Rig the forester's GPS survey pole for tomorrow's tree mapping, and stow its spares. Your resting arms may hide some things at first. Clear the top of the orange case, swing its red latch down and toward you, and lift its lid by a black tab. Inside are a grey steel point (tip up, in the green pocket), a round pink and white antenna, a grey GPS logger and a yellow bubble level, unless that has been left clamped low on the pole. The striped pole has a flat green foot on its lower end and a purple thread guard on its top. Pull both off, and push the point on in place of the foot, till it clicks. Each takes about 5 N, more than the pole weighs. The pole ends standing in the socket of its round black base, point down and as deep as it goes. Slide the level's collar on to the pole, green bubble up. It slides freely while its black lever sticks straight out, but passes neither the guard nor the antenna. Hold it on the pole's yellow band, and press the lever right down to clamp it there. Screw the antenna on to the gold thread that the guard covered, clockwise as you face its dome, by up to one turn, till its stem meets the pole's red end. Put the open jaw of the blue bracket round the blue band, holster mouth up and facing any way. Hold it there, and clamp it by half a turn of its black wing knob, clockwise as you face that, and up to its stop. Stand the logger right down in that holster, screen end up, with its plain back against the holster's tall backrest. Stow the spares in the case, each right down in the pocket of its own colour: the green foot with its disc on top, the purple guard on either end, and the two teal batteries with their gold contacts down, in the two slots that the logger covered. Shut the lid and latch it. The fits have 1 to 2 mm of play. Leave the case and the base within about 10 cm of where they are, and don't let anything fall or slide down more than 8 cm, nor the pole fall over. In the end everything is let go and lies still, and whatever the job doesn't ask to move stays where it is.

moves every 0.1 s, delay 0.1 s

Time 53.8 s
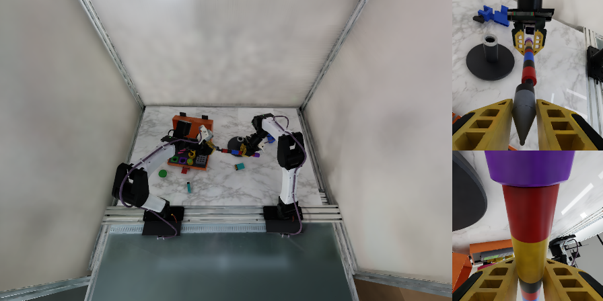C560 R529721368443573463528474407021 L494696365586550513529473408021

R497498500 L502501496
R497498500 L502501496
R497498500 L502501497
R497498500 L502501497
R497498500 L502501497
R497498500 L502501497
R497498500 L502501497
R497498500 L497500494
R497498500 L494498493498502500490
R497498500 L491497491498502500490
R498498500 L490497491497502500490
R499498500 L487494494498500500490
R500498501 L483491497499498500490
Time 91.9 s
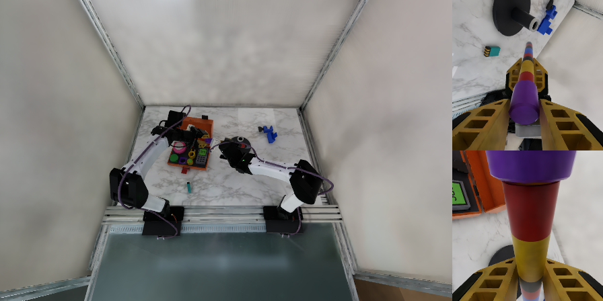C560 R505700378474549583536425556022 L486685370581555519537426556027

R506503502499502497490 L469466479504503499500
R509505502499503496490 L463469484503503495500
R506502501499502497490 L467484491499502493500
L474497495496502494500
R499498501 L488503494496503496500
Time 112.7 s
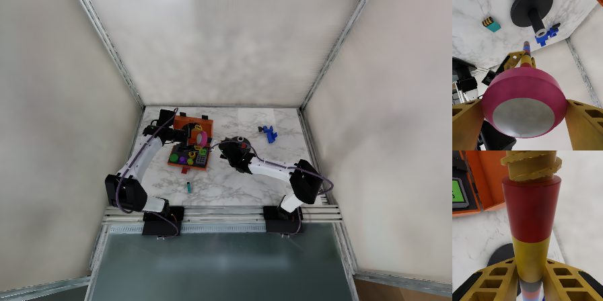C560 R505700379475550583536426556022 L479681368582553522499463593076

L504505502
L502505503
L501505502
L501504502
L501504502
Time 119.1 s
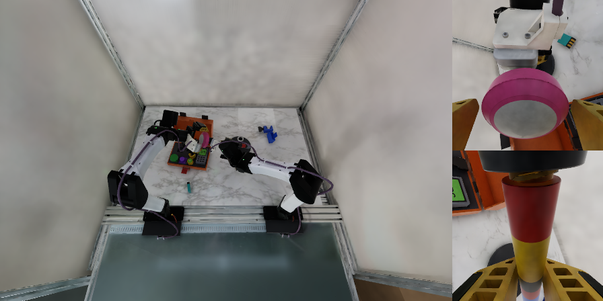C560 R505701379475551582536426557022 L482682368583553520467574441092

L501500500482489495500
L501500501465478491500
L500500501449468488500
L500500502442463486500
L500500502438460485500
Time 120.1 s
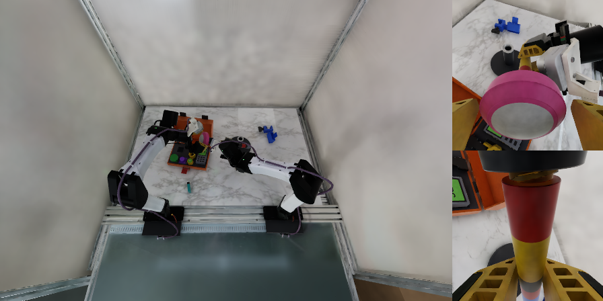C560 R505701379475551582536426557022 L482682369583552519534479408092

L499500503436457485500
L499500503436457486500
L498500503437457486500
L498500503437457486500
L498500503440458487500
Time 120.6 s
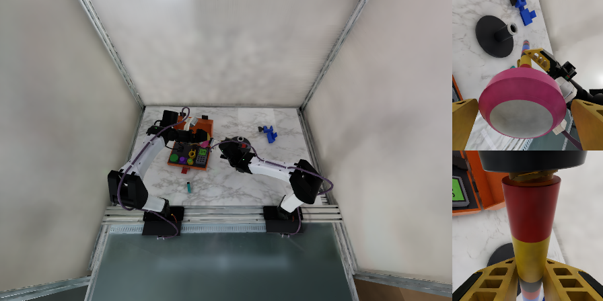C560 R505700379475551583536426556022 L482682369584552518555420476092

L498500503442460488500
L498500503451465490500
L498500503458470492500
L498500503470477495500
L498500503479483497500
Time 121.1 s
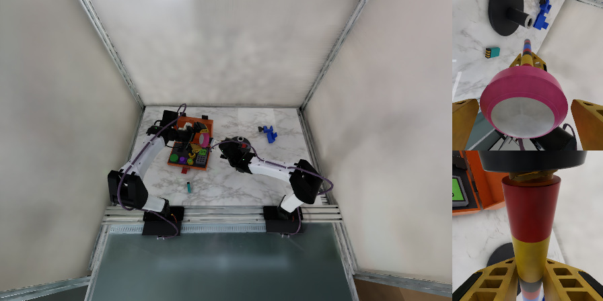C560 R506700379476551583536426556022 L482683369584551519539420546092

L498500503488489500500
L498500503494492501500
L498500503498495502460
L498500503500496502460
L498500503501497503460
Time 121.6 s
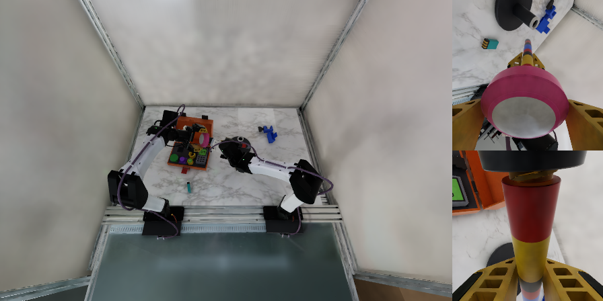C560 R506700379476551583536425556022 L482683369584551519529429564075

L498500503501497503460
L498500503502497503460
L498500503502497503490
L498500503502498502490
L498500504520509505490
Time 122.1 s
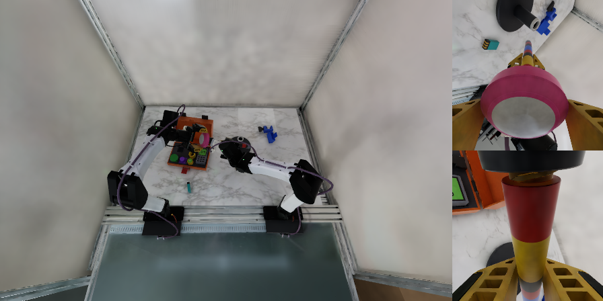C560 R506701379476551583536425556022 L482683369583553520529430565076

L499499504538521509490
L500499504553531512490
L500499504562536514490
L500499503566539515490
L500499503569541515490
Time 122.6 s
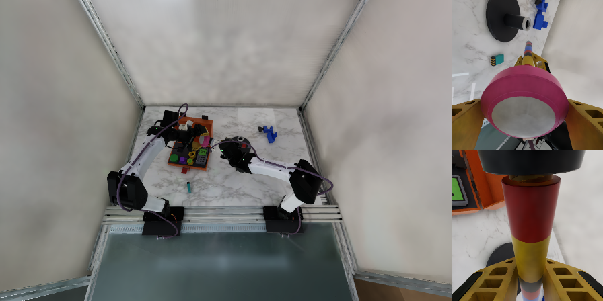C560 R506700379476551583536425556022 L482683369582553520550416521076

L500500503570542515490
L501500503571543515490
L501500502571543515490
L501500502571544514490
L501500501570544514490
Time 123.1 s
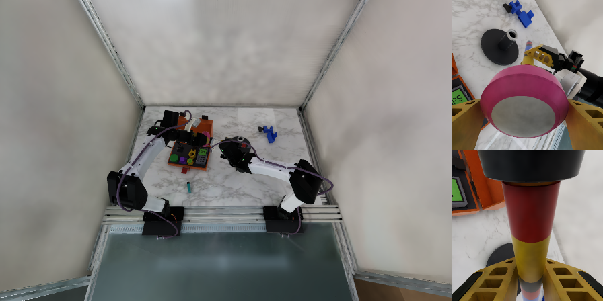C560 R506700379476550583536425556022 L482682369582554521553445436076

L502501501570544514490
R500502499 L502501500569544514490
R500502499 L502501499568544514490
R500502499 L502502499565543513490
R500502499 L502502499562541513490
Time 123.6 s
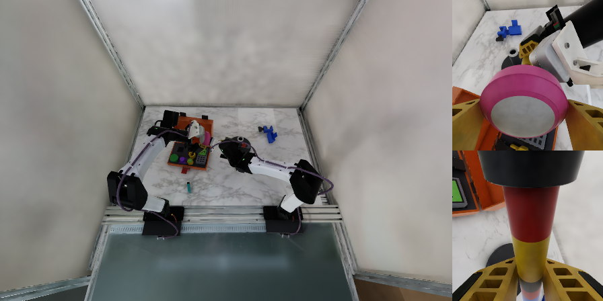C560 R505700379476550583537425556022 L482682369581554522512521403076

R500502499 L502502499553536511490
R500503499 L502503499545531509490
R501502499 L503503499532523506490
R501502500 L502503499523517504490
R501502500 L502503499514512502490
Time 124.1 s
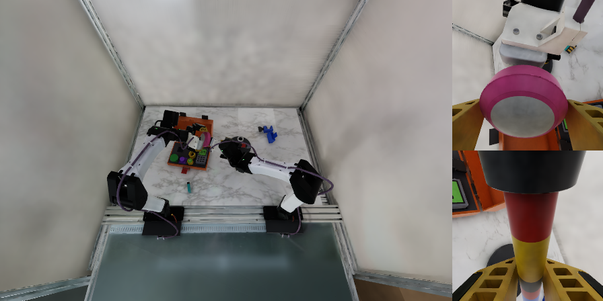C560 R505700379475550583537426556022 L483682369582554522475567430076

R501502500 L502503499508508500490
R501502500 L502504499504506500490
R501502500 L502504499502504499490
R501502500 L502504499501504499490
R501502500 L502504499501503499490
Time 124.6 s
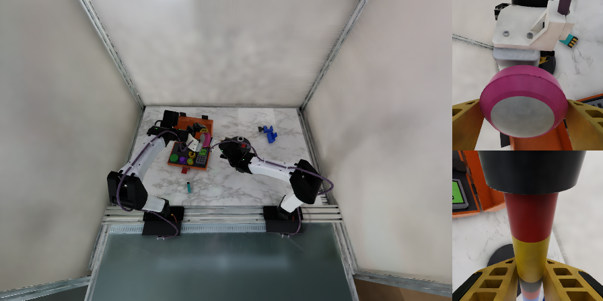C560 R505700379475550583537426556022 L483682369582553522468574440076

R501502500 L502503499500503499490
R501502500 L502503499499502498490
R501502500 L502503499498502498490
L502503499
L502502498
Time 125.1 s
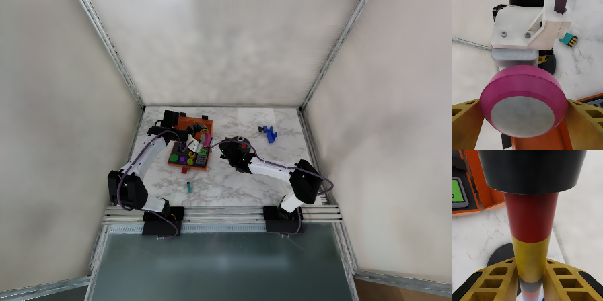C560 R506700379476551583536426556022 L483683369582553521467574442076

L501501498
L500501498
L501501498
L501501497
L501500498
hold
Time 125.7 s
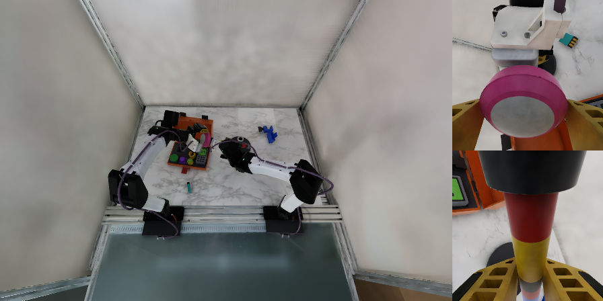C560 R506700379476551583536426556022 L483683369583552521467575442076

hold
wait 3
L500500498499500500518
L500500498499500500518
L500500498499500500516
hold
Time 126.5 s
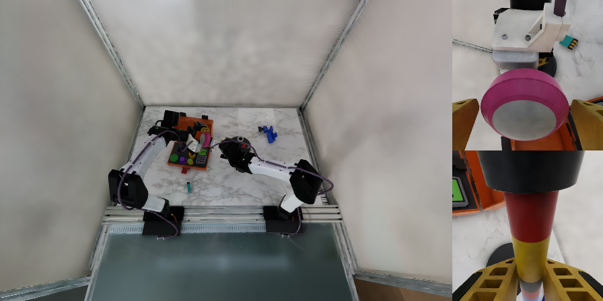C560 R505700379476550583536426556022 L483683369584551520468575442092

L499502500
L499502501
L499502501
L499501501
L499501501
L499501501
L492499496486492499500
L486496490472486496500
L479489493466480494500
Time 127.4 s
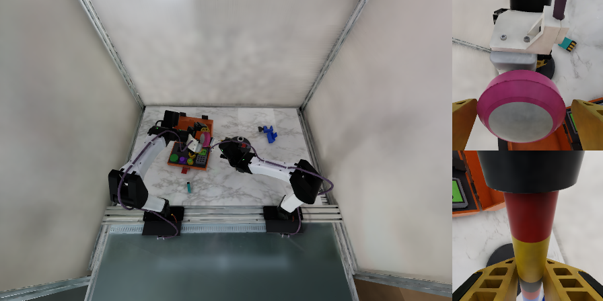C560 R505700379475550583537426556022 L483683368583552518469571436092

L475480499466476493500
R502501501 L470476508472470493500
R502501501 L469474514480466493500
R506496499491499511490 L468484512489458496484
R511491498482496522490 L466494508496451499484
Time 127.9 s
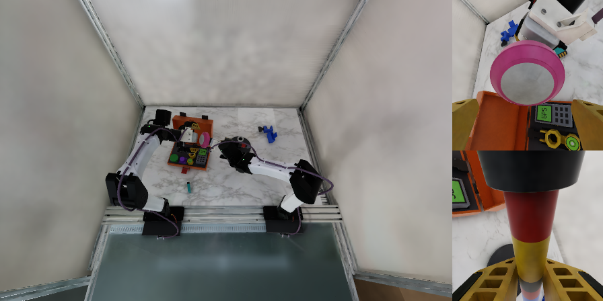C560 R505700378475550583536426556022 L474681369579556525500541409089

R521465506479497533490 L466512503501444496472
R527440513479499539490 L466520506506438492480
R520421516483498542490 L468527507508435483472
R511411515486495544490 L467524512511433475482
R507414512489492543490 L468523516512435469491
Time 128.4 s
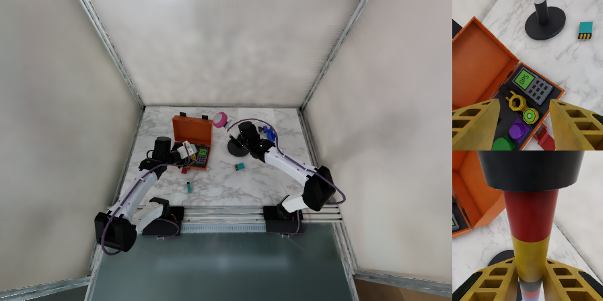C560 R517682389459550576563455563022 L464701358552561560556529422044

R508419510490491541490 L471522516512438464500
R510427509492491536490 L475519517511446468500
R511432509494491532490 L478515516510453472500
R506450505495491524490 L483501519511464478500
R502469504495491518490 L488496518510473484500
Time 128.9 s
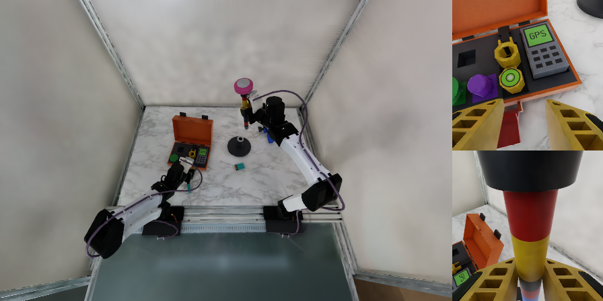C560 R527650398441528576576489564022 L458728353522559578594509466040

R495491501494492511490 L493482519512481488500
R491502499494492506490 L497475518513487490500
R491502498496493504490 L497475516512491493500
R492500498498494503490 L497476514512493494500
R494499498498495502490 L498478513511495495500
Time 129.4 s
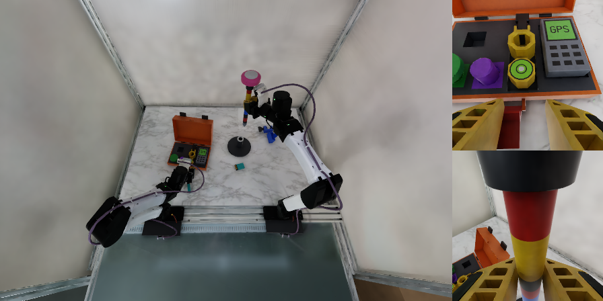C560 R528645400436524573575499566022 L455731354513557581598502482040

R494499499498496502490 L499479512510496496500
R495499499499496502490 L500480512509497496500
R497499499 L501483509508497497500
L501486507506498497500
L502490505504499498500
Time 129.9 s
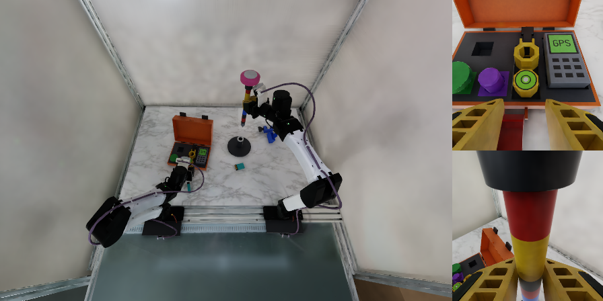C560 R526645399432524570572501569022 L455727357511552585599501486040

L502495502
L501498501
hold
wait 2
L504498504501502499500
L506497508503502498500
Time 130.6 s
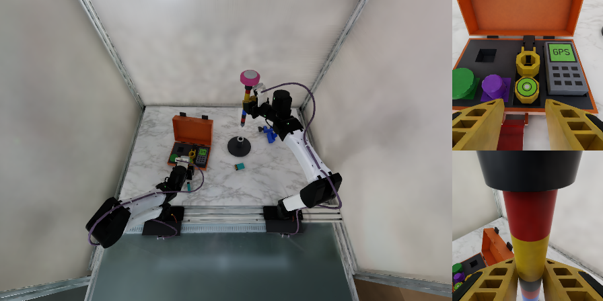C560 R526645399432523569572502570022 L455725357511549587599500487040

L507500510503503498500
L506503510502503498500
L505505509501503499500
L505505508502504499500
L506507507501504500500
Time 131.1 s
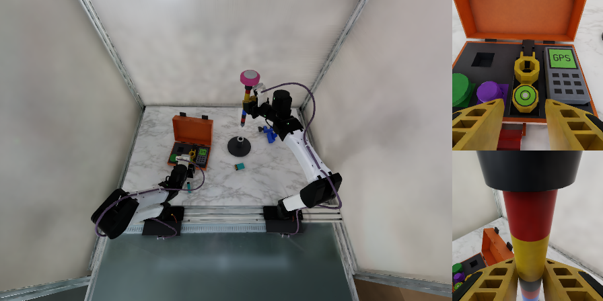C560 R526645399432523569572502570022 L456726361512547588599498488040

L505508507501504500500
L504509506501504501500
L503509505500504501500
L503507503500504501500
L502507501500504501500
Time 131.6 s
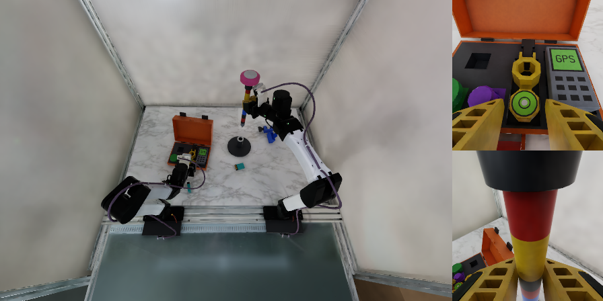C560 R526645399432523569572502570022 L456729364512547588599498488040

L502510500498503502500
L500513499497503503500
L500514498496503503500
L500510498497503502500
L501508498498503502500
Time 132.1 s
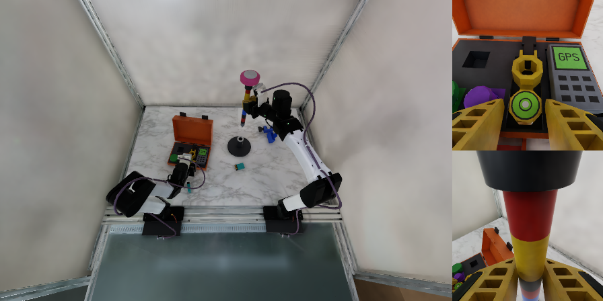C560 R526645399432523569572502570022 L456731364511547587599499488040

L502506498498503502500
L501507498498503502500
L502507497498504502500
L502507497498504502500
L501506497498503501500
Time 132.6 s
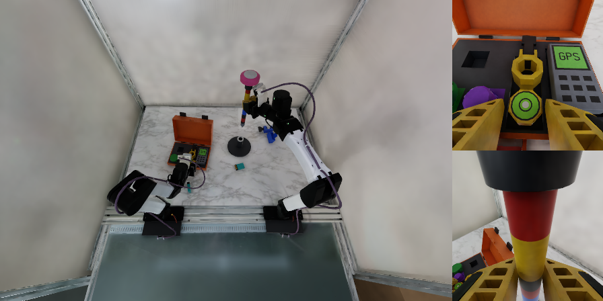C560 R526645399432523569572502570022 L456731365511547587599499488040

L500505497
L499503498
L499503498
L499502498
L499502499
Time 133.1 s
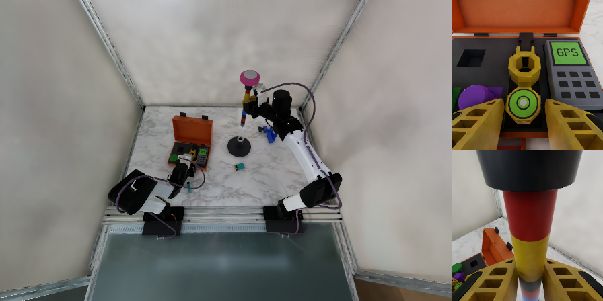C560 R526645399432523569572502570022 L456732364513549586599499485040

L499502499
L499502499
L499502499
L499502499
hold
L499502499
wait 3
L500502499499500501460
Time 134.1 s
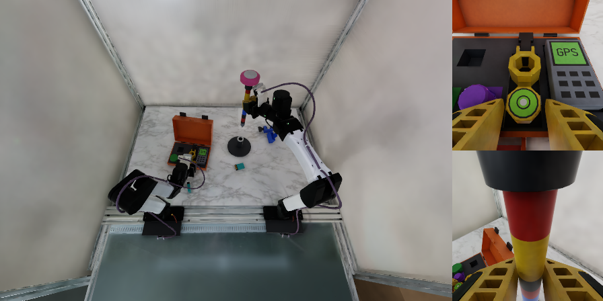C560 R526645399432523569572502570022 L456732364514548587599499485040

L499502499499500501460
L500501499499500501469
L500501499499500500469
L500502499499500500469
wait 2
L498502496497500502490
L496503493494500504490
L496498493494500504490
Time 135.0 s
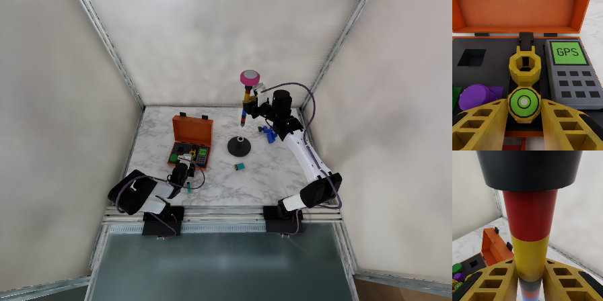C560 R526645399432523569572502570022 L456732364513549586599500485031

L498493495495500503490
L499487498496500502490
L500482500
L505477501499503501490
L509473503500505501490
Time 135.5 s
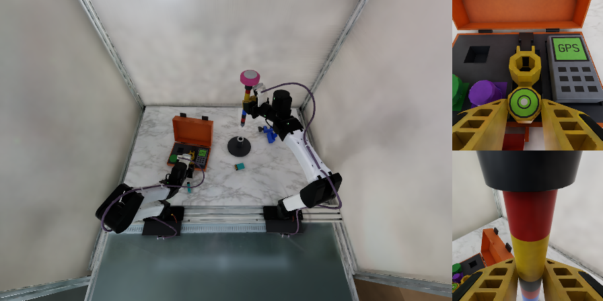C560 R526645399432523569572502570022 L455730361512555583599502484031

L520466503501515502490
L530461502501524502490
L543449512501533502490
L553440521501539501490
L562442526500544500490
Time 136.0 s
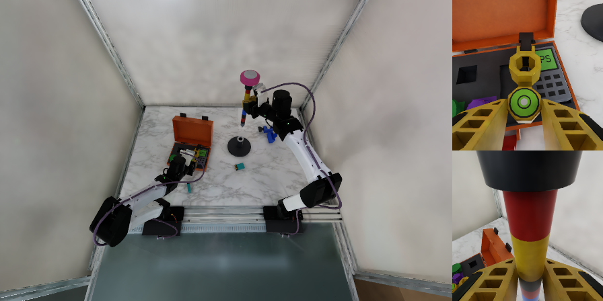C560 R526645399432523569572502570022 L460722361524558578595503468031

L567453524498547499490
L574465524498550498490
L578469526499552495490
L580470532503551491490
L579470536506550488490
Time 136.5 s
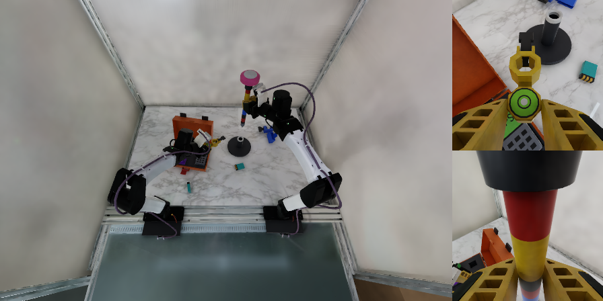C560 R526645399432523569572502570022 L487707377562562547562498422031

L570473536508542487490
L562477534510535487490
L550483520508525489490
L543489511507518492490
L536494500504513494490
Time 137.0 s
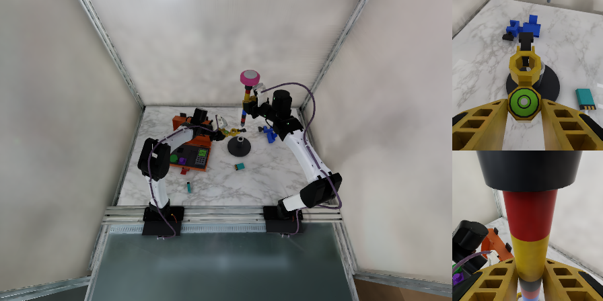C560 R526645399432523569572502570022 L509704395582553522527498404031

L533496496503510495490
L524494497503507496490
L516490500504505496490
L512486503504504495490
L511485504505504495490
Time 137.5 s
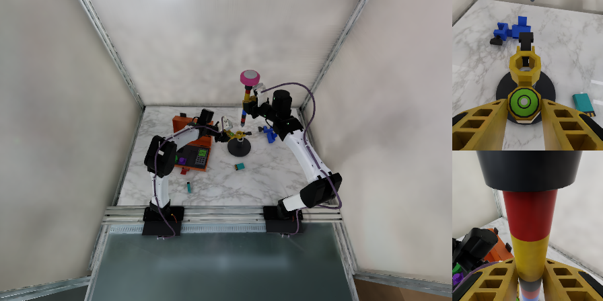C560 R526645399432523569572502570022 L516707394584553515520497402031

L511485504505504495490
L511485504505504495490
L510488502504504496490
L507492501503503497490
L505496500502502498490
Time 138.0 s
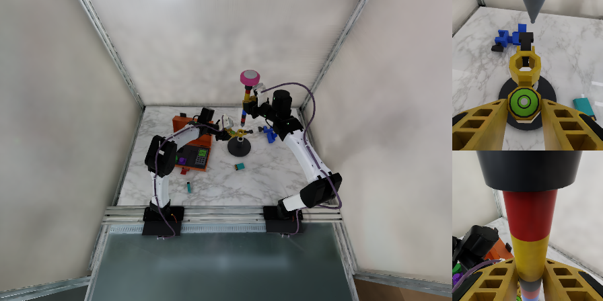C560 R526645399432523569572502570022 L517704395585550515518498402031

L502498501
L501499501
hold
hold
hold
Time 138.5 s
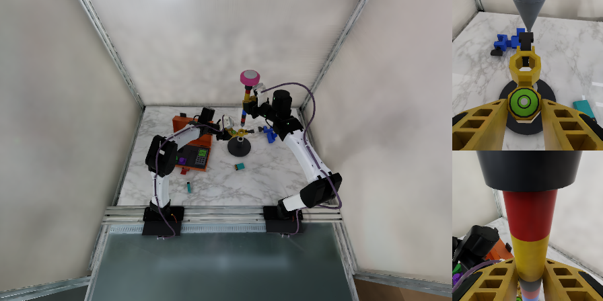C560 R526645399432523569572502570022 L518703395586548514516499401031

hold
R500508501 L499500499
R500515501502501501490
R500522501
R501528499500501501490
R501520497
R502510497503501502490
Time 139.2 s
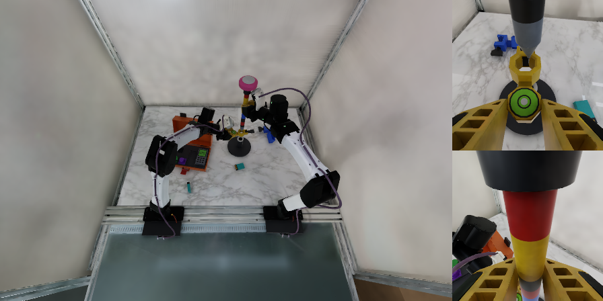C560 R525653400432526569572503570022 L518703395586548514516499401031

R502505496505501502490
R502505496505501502490
R502507495504501502490
R502507495505501502490
R502511495505500502490
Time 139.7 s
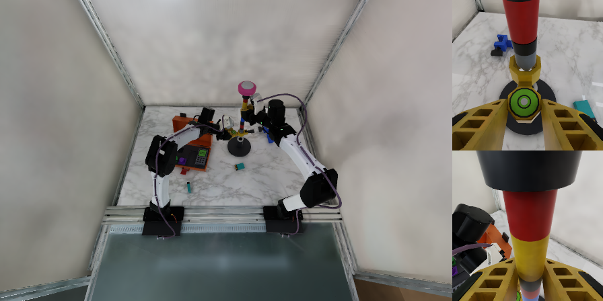C560 R525660401432526569572502570022 L518703395586548514516499401031

R502514494504500502490
R502518494503500502490 L500499498
R502524495 L501498497
R502523496 L501497497
R501517497 L500498498
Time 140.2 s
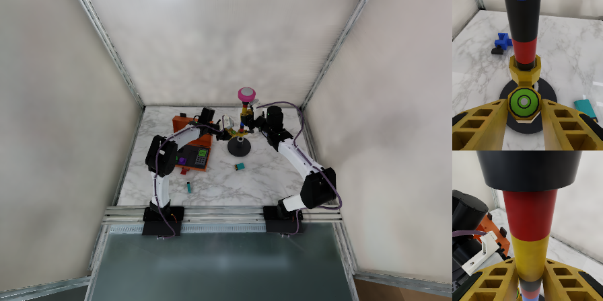C560 R526668400433524570572502569022 L518704395586549514517499401031

R501514498503500502490 L499498499
R501515498503500502490
R500520498503500502490 L500497499
R501526499 L501495499
R500535499 L502494498
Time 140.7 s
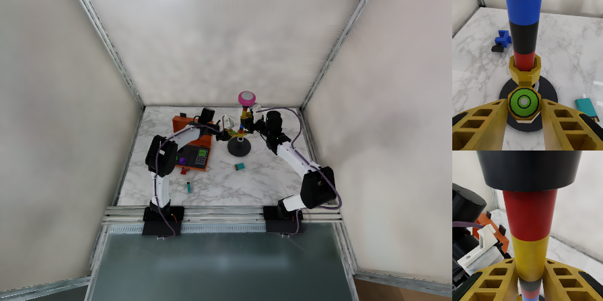C560 R526671400432521571572501569022 L518705395585550515518499402031

R500539500 L502495498
R500540500500500500490 L501496499
R500539499 L500496500
R500534498 L500497501
R500527498 L500497501
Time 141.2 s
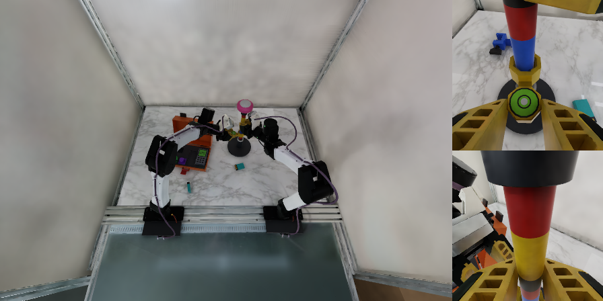C560 R526686400433523570572502569022 L518704394586549514516499401031

R501523497500500500490 L500497501
R501524497499500499490 L500497500
R501521496 L500497500
R501517496 L500497500
R501514496 L500497500
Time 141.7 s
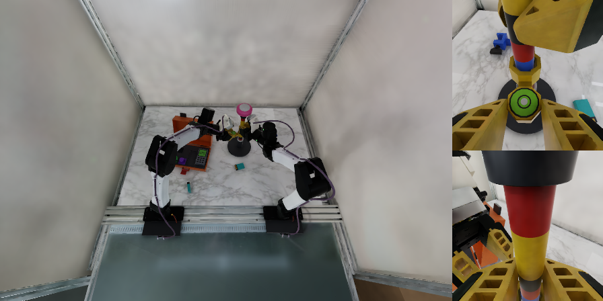C560 R526691400433523570572502569022 L518704394586549514516499401031

R501514496
R501514496
R500514496
R500512496
R500509497
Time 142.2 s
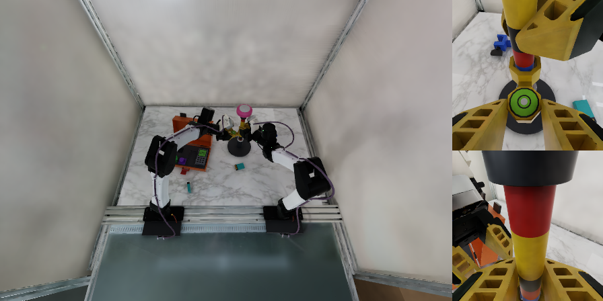C560 R526692400432522570572502569022 L518703394586548514516500401031

R500507497 L500502501
R500507498 L500502501
R500507498 L500502501
R500507498 L500503501
R500507498 L499503501
R500506498 L499503500
R501506498 L499503500
R501506499 L499503500
R500506499 L499503500
R500505499 L499503501
R500505499 L499503500
R501505499 L499503500
R500505499 L499503500
R500505499 L499503501
R500505499 L499503500
R501504499 L499503500
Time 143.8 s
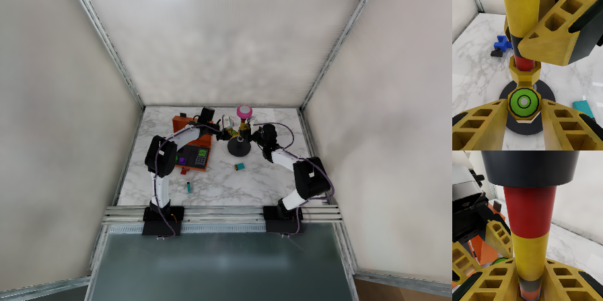C560 R526693399432522570572501569022 L518703394587548514516500401031

R501504499 L499503500
R501504499 L500503500
R500504499 L499503501
R500504499498500499529 L499503500
R500504499498500499529 L500503500
R501502500499500500523 L500503500
R500493502 L500502501
R499488503504500503500 L500502501
R498488503504500503500 L499502501
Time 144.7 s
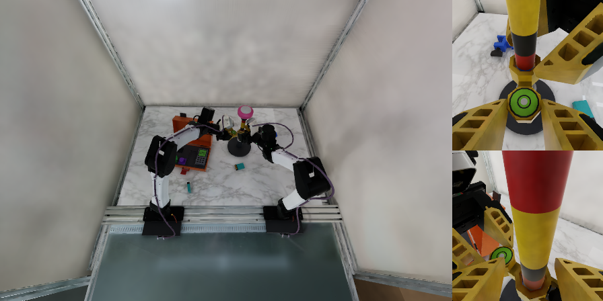C560 R527697398433528569572503569049 L518703394587548514516500401031

R498489503504500502500 L500502501
R499489503504500502500 L500502501
R499490503504500502500 L500502500
R499492502503500502500 L500502501
R504496490500497501500 L500502501
R511501477497495499500 L500502501
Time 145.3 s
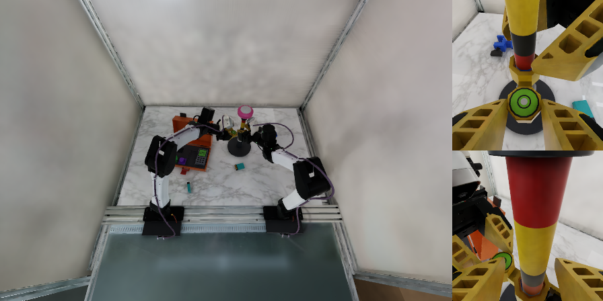C560 R526695399433524570572502569049 L518703394587548514516500401031

R518504464495491496500 L499497499
R521502455495487494500 L498492497
R520495464496482492483 L498485497
R518494473495479491483 L499478498
R513496480493477491480 L499471499
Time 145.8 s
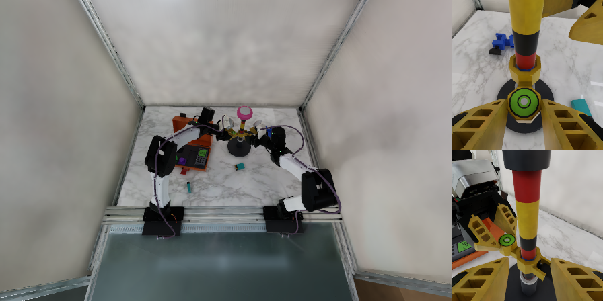C560 R535693391429528565567499574037 L518703394586549513516498401031

R507490481493475492488 L499466499
R504488482492474494480 L499465498
R506491483489474495486 L498463497
R512488491487477497487 L498462496
R515481496487480499495 L498460496503501499490
